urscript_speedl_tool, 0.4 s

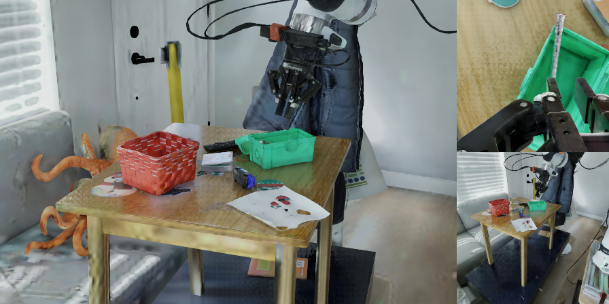R 128 363 1332, -28 93 -23, -78 -8 61, 20. Camera 486, 0 33 95, 100 0 0

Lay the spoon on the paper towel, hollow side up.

speedl(in_tool([-0.011, 0.009, -0.006, 0.04, -0.01, 0.10]), a=5)
rq_move(198)
